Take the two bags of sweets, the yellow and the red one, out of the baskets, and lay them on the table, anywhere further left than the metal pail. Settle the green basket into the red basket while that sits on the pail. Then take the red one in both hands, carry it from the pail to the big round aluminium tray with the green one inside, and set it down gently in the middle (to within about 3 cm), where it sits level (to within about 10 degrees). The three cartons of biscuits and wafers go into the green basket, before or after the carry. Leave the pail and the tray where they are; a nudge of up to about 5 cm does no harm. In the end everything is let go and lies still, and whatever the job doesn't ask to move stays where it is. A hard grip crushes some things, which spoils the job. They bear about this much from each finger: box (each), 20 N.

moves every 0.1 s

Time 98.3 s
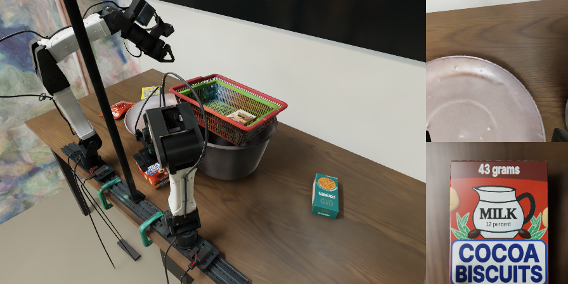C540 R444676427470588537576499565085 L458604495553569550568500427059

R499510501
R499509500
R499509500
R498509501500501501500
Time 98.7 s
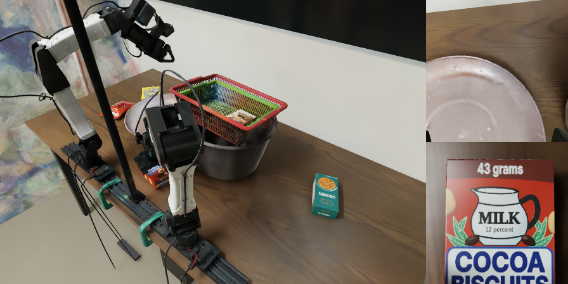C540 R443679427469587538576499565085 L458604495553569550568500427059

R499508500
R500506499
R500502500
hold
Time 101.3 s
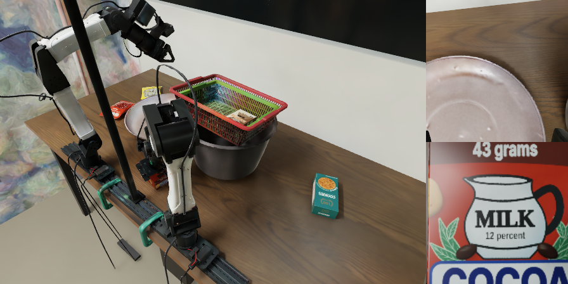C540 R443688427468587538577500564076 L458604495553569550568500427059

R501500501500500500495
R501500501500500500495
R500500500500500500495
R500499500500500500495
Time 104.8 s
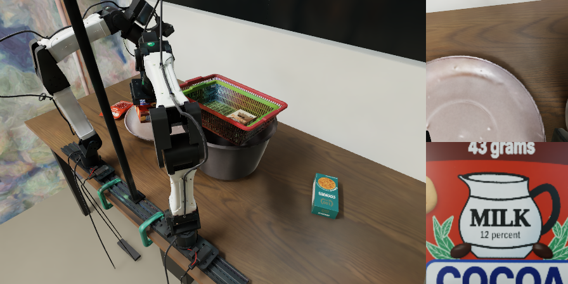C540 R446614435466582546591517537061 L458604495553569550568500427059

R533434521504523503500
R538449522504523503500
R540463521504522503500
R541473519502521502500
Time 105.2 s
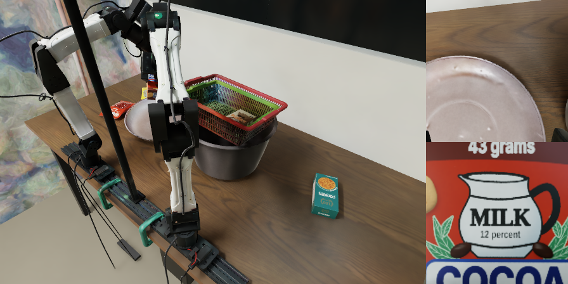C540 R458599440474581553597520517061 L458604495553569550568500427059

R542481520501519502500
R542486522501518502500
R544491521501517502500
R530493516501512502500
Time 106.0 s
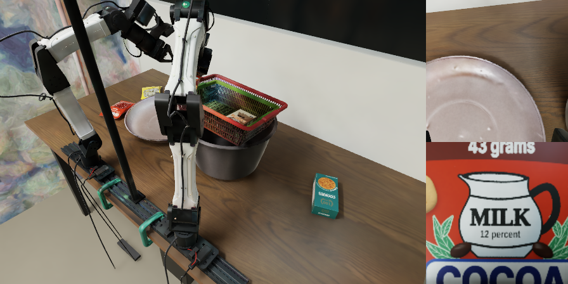C540 R483597450489582556596523485061 L458604495553569550568500427059

R527503516500510503500
R529505516500512503500
R537507519500514503500
R528506516500511503500
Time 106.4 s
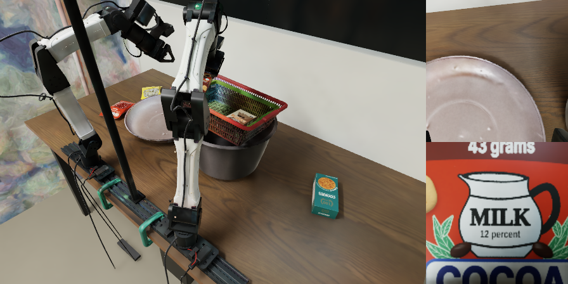C540 R493600454493583555593525473061 L458604495553569550568500427059

R527511516498513502500
R527514515497515501500
R529515514497516501500
R527525511494519499500
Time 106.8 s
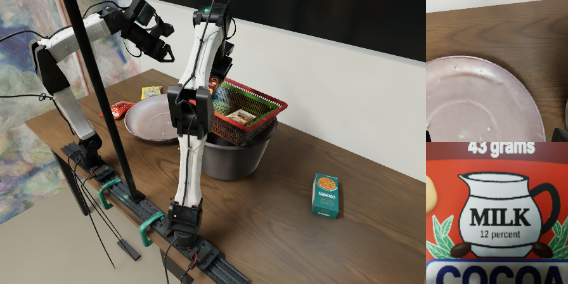C540 R499606458497586551588526462061 L458604495553569550568500427059

R523531508492521497500
R516528503492517497500
R511530498490516495500
R505533498490515493500
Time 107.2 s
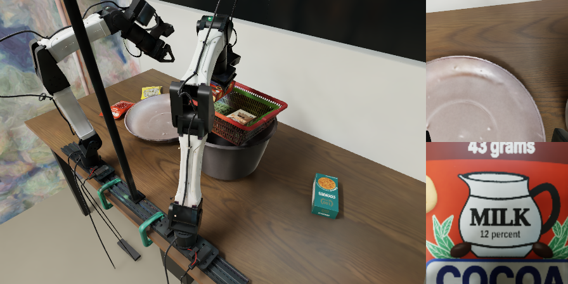C540 R504616458505591541581520446061 L458604495553569550568500427059

R502532497490514492500
R503526496493511491500
R505519497496509491500
R505515496497507492500
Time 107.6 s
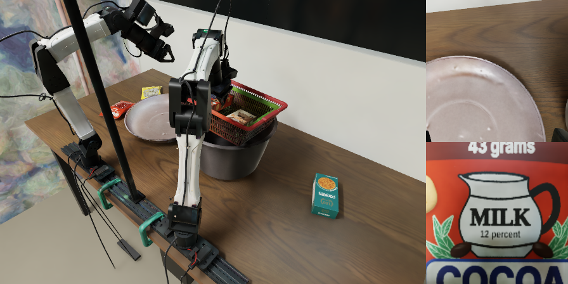C540 R503629458512595529577509437061 L458604496553569550568500427059

R504508496498506492500
R503500497501504493500
R503498498502503494500
R503498498503502495500
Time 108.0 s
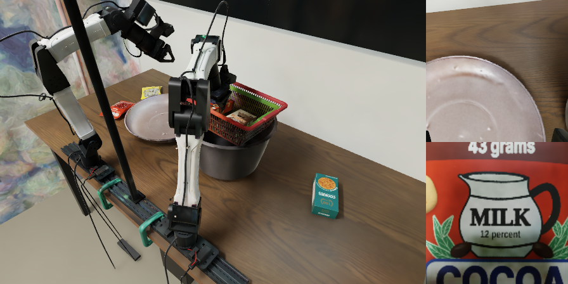C540 R503633457516595526576505435061 L458604496553569550568500427059

R503498498503502496500
R502498498503502496500
R502498499503502496500
R502498499503502496500
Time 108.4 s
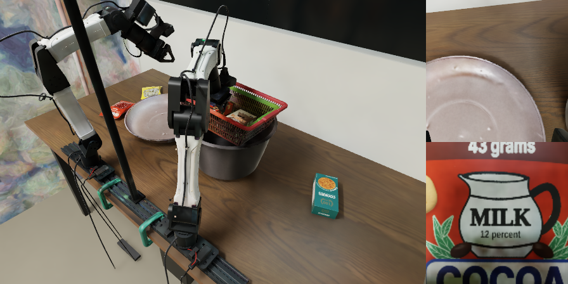C540 R503635457516595526576505435061 L458604496553569550568500427059

R502497499503501496500
R502496498502501496500
R501496498502501497500
R501496499502501497500
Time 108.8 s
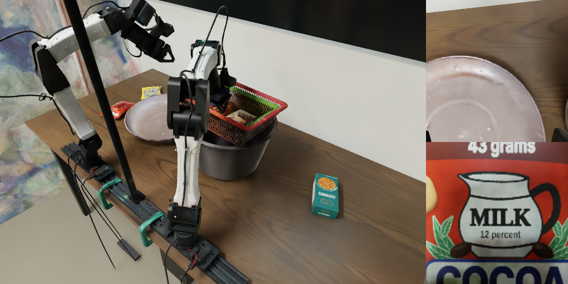C540 R503636457517595527576505435061 L458604496553569550568500427059

R502496499502501497500
R501495499501501497500
R501495499501501497500
R501495499
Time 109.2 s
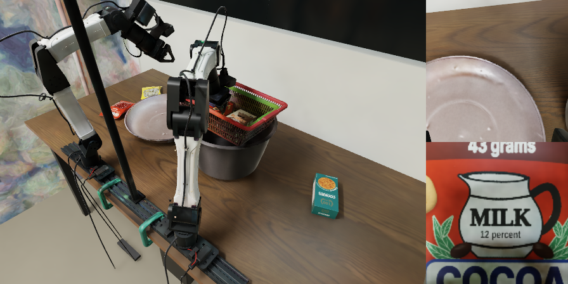C540 R503636457518594527576504435061 L458604496553569550568500427059

R501495499
R501496499
hold
hold
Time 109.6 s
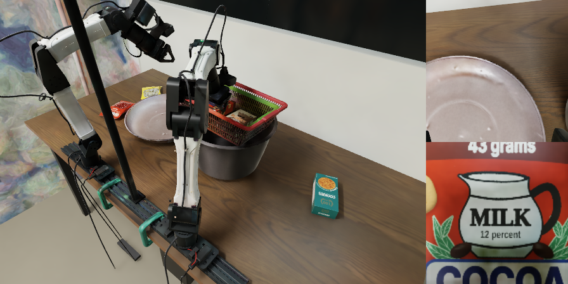C540 R504634457520594528575504434061 L458604496553569550568500427059

hold
hold
R500500501500500500518
R500500501500500500518
R500500500500500500510
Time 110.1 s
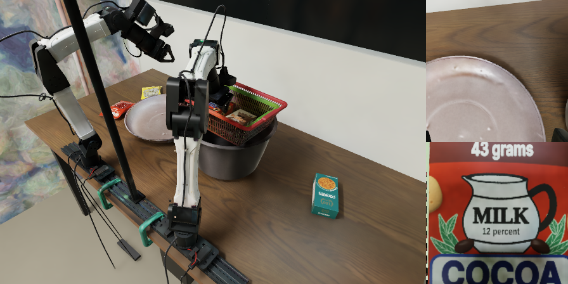C540 R504634457520594528575504434078 L458604496553569550568500427059

hold
hold
hold
R500486501
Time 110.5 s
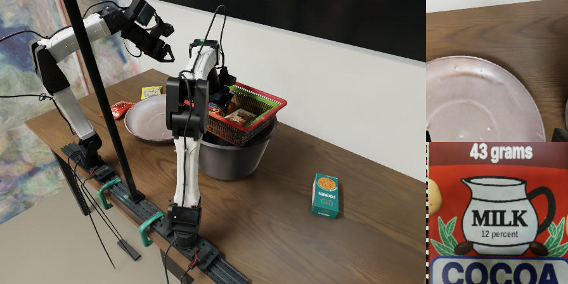C540 R504634456520594527575503434078 L458604496553569550568500427059

R500472501
R507459501503498499500
R515461501504497499500
R526476494502496498500
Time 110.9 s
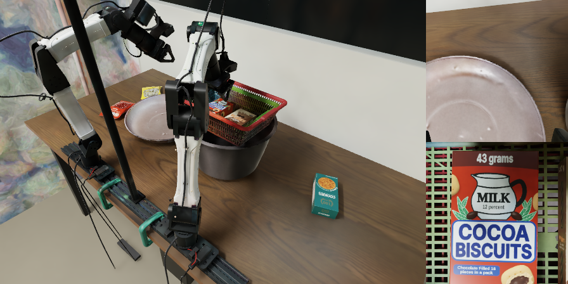C540 R505619454521592532576505435078 L458604496553569550568500427059

R535487490501495499500
R538494484499494499500
R525493487500494500500
R522490485501493500500
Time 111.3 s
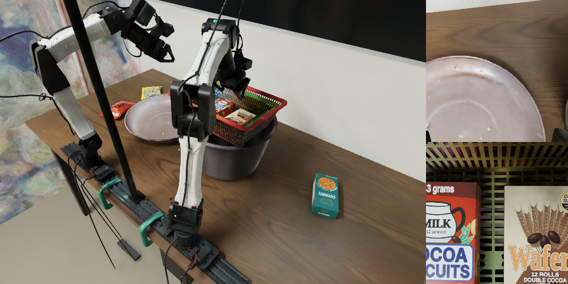C540 R516616450523592532577503436078 L458604496553569550568500427059

R525490481502493501500
R533490477502493501500
R524494483501494501500
R522497485501492501500
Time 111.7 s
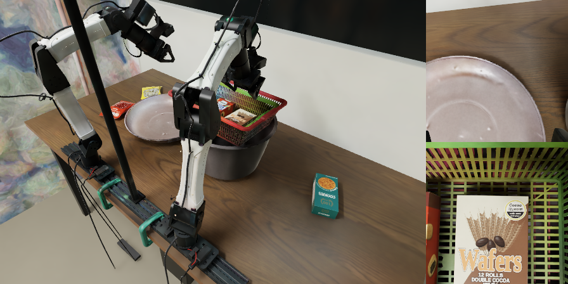C540 R527612443525591535578503437078 L458604496553569550568500427059

R524498484501492502500
R531496479501493501500
R522497484501493501500
R521496485502492501505
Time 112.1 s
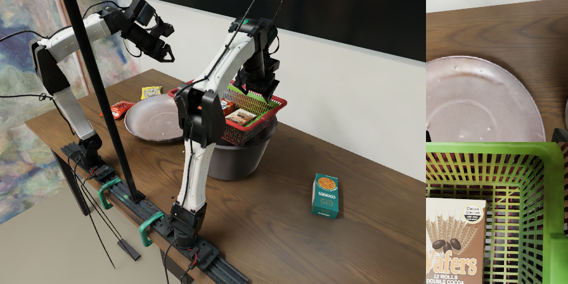C540 R536612437524591535579503439079 L458604496553569550568500427059

R524494483503492501505
R532493478504493501500
R522493486504493500500
R522496488504492501500
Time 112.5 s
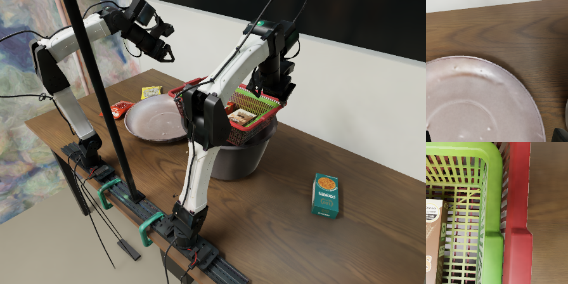C540 R545610429524590537580503441082 L458604496553569550568500427059

R525500486503491501500
R533502482504492501500
R526506490502493502500
R525512492502492503507
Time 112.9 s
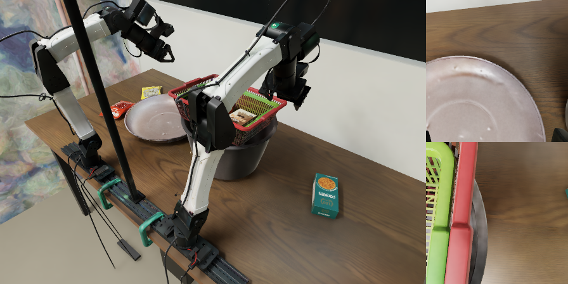C540 R554609422524589539582503443084 L458604496553569550568500427059

R528516489502491503507
R535518483502491502500
R527516490502492502500
R526521492502492502500
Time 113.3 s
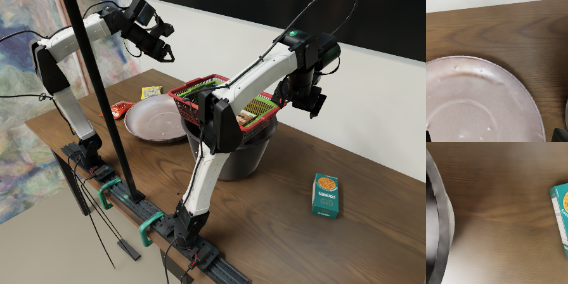C540 R562612415523589540584503446088 L458604496553569550568500427059

R527525491502492502500
R531532484501492504500
R523529488501493505500
R522533490501492504500
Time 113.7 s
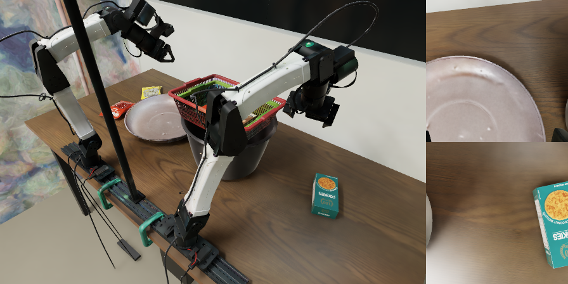C540 R570617410523588541586501449088 L458604496553569550568500427059

R523535490502492503500
R526539484501492504500
R519532488501493505500
R519535490501493504500
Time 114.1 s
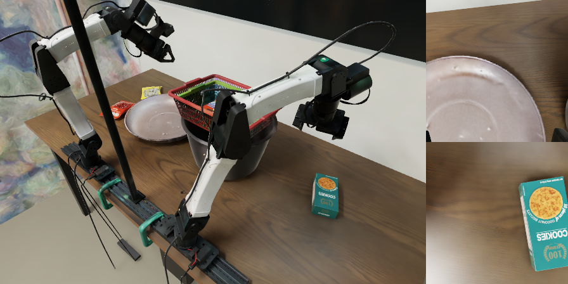C540 R577624405522589541588500452088 L458604496553569550568500427059

R520539490502492503500
R523544484502493504500
R517538488501494505500
R516539489501494505500
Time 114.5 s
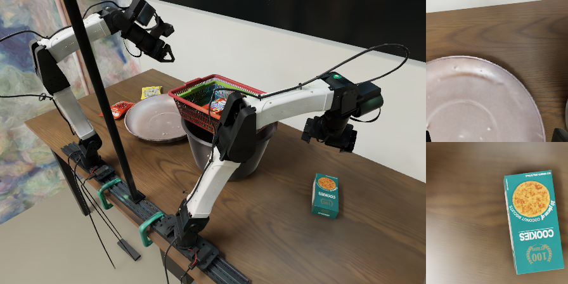C540 R583632400521589541590499455088 L458604496553569550568500427059

R518540489502493503500
R520544485502493503500
R515541487502494505500
R512537490502494505500
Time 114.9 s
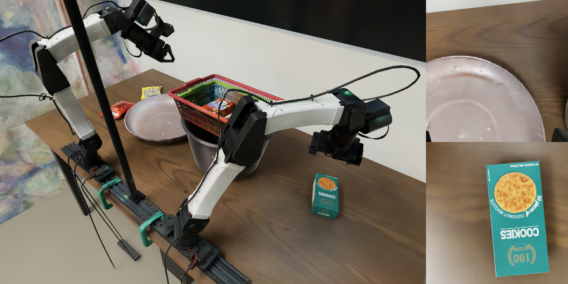C540 R589641395520589540591498459088 L458604496553569550568500427059

R511532493503494504500
R511531493503495504500
R509530493503496504500
R507528494503496504500
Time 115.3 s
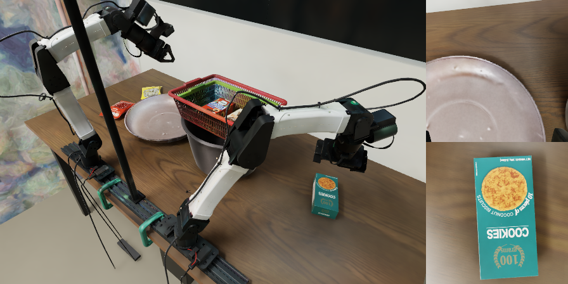C540 R592645393520589540592497462088 L458604496553569550568500427059

R505526495503497505500
R505525496503497505500
R505525496503497505500
R505524496504497504500
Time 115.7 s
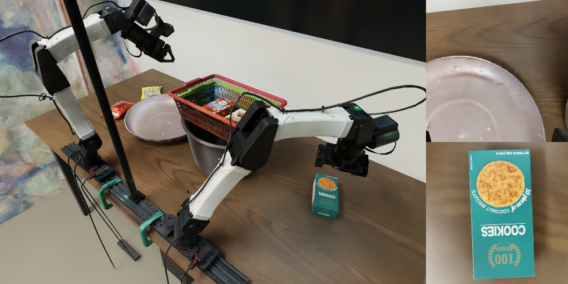C540 R594648392519589540593497463088 L458604496553569550568500427059

R506522496504497504500
R503521497504498504500
R502519499503498505500
R501517500504498505500
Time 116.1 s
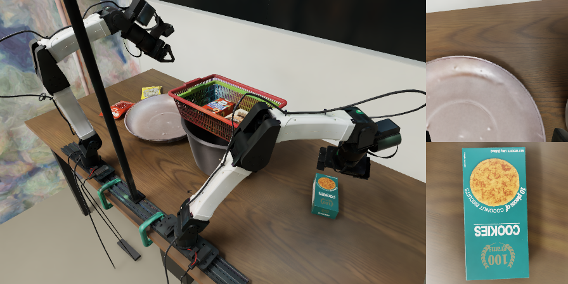C540 R595650391519589541593496464088 L458604496553569550568500427059

R500516500504498505500
R500515500504499505500
R500514500503499504500
R500513499503499504500
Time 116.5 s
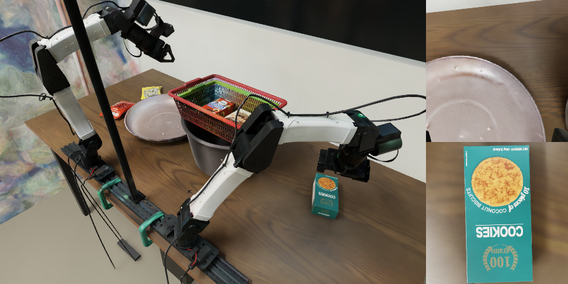C540 R595652391517589542593499464088 L458604496553569550568500427059

R500508500502499503500
R499504500
hold
R500498501
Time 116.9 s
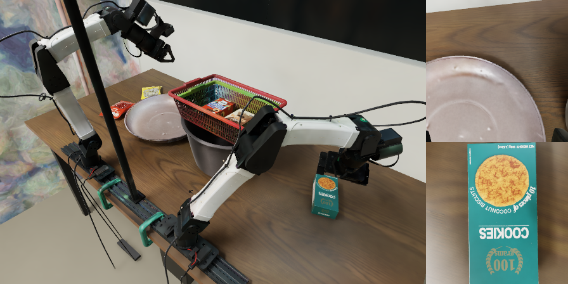C540 R595654391515589544594502465088 L458604496553569550568500427059

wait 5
R501498500
R501498500
R501498500
R501498500
R501498500
R501498500
R501498500
R501498500
R501498500
R501498500
hold
hold
hold
R502512504
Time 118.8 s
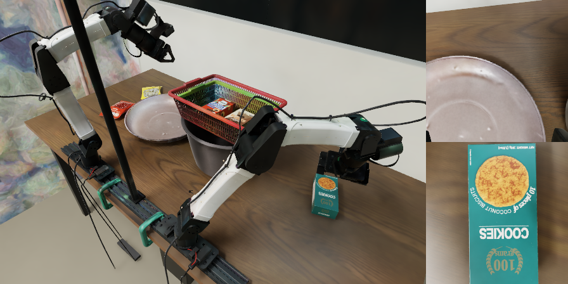C540 R595654391515588544594501465088 L458604496553569550568500427059

R504524509501500499500
R503539512
R496549514501500504500
R495549517501500505500
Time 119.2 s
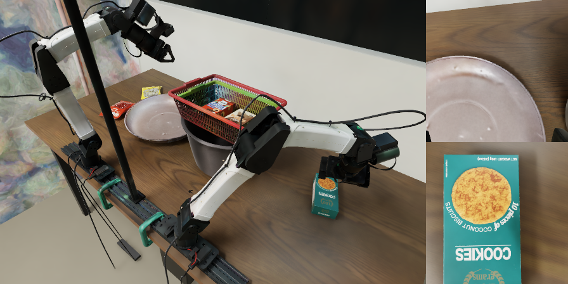C540 R600661394522586545594495465088 L458604496553569550568500427059

R492542512500500507500
R491539510500501507500
R493535508500501505500
R492534508500500505500
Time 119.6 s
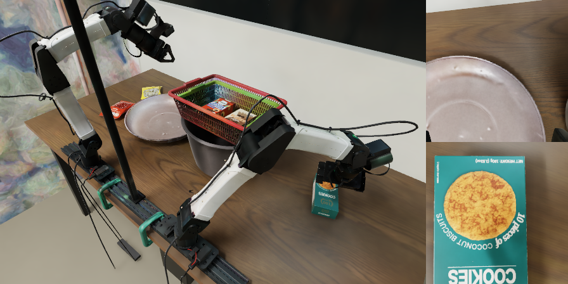C540 R601668396522586546594495465088 L458604496553569550568500427059

R490534507500500506500
R490532506500500506500
R490528506500500506500
R490527506500500506500
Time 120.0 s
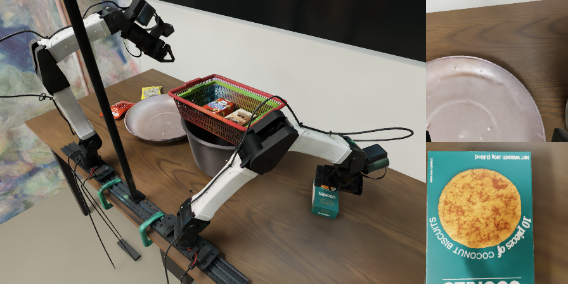C540 R601672397521586546594496465088 L458604496553569550568500427059

R490526506500500506500
R490527506500500506500
R490526506500500506500
R489523505500500506500
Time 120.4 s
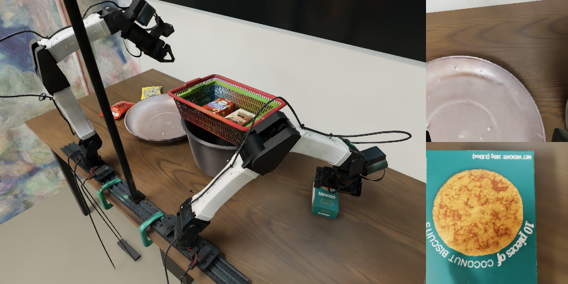C540 R601675398521586546594496465088 L458604496553569550568500427059

R489520504500500505500
R489518504500500505500
R489517504500500505500
R489516504500500505500
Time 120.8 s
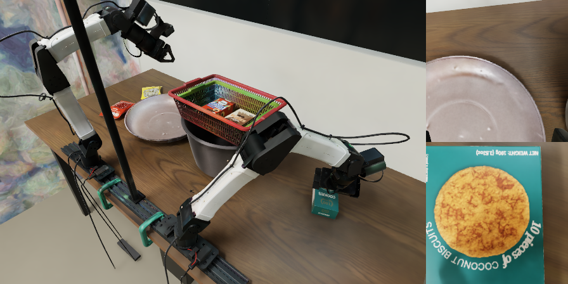C540 R600677398520586546594497465088 L458604496553569550568500427059

R491514503500500504500
R495509502
R498504501
hold
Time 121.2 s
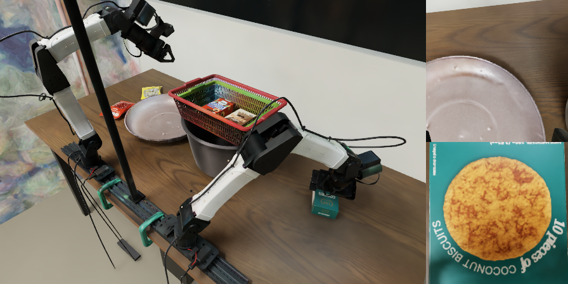C540 R599680399517587546594500465088 L458604496553569550568500427059

hold
hold
R499506501
R499510501
R498512500
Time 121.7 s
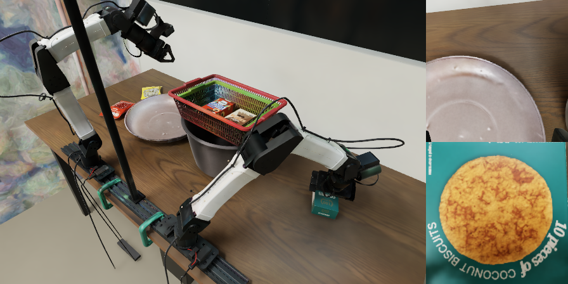C540 R599682399518587546594499465088 L458604496553569550568500427059

R498509500
R499507500
R500507501
R500508501
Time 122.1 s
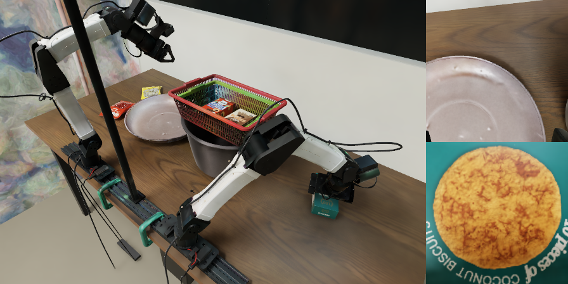C540 R599684399518587546594499465088 L458604496553569550568500427059

R499510500
R499509500
R499505500
R499502500
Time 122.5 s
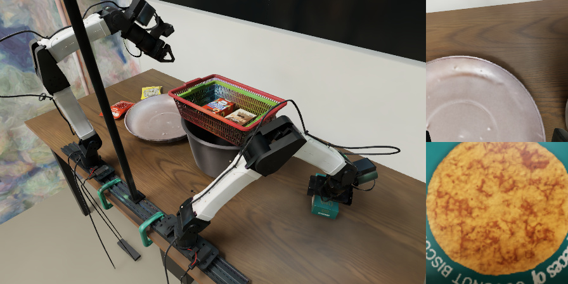C540 R598687399517587546594500465088 L458604496553569550568500427059

hold
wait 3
R500499500501500500495
R500499501501500500495
R500500500500500500495
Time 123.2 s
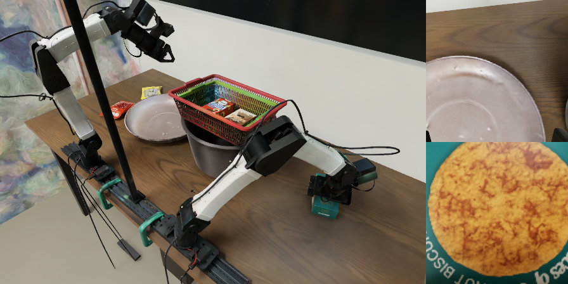C540 R598687399517587546594500465084 L458604496553569550568500427059

R501500500500500500495
R501500500500500500495
R501500500500500500495
R501499500500500500495
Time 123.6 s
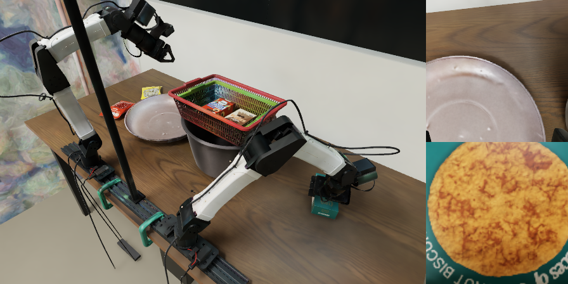C540 R598687399517587547594500465077 L458604496553569550568500427059

R501499500500500500495
R501499500500500500495
R501499500500500500495
R501499500500500500495
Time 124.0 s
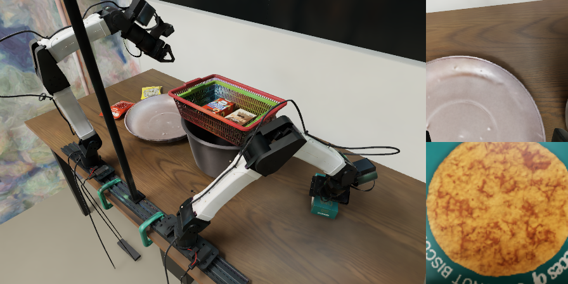C540 R598687399517587547594500465073 L458604496553569550568500427059

hold
hold
hold
hold
hold
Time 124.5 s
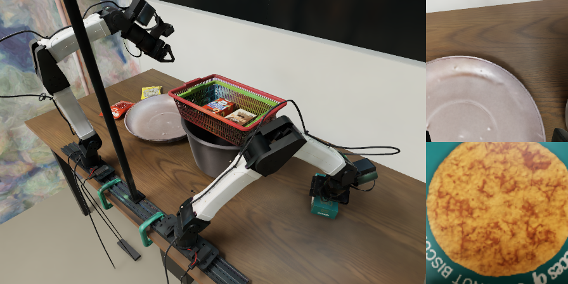C540 R598687399517587547594500465072 L458604496553569550568500427059

hold
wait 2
R499484501500501499500
R497469502500502499500
R491448506501503497500
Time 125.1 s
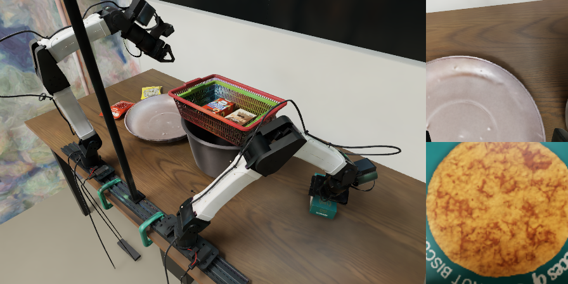C540 R596686399513588546593505465072 L458604496553569550568500427059

R488427510501504494500
R495430510501503491500
R492426511502504490500
R487428510501504492500
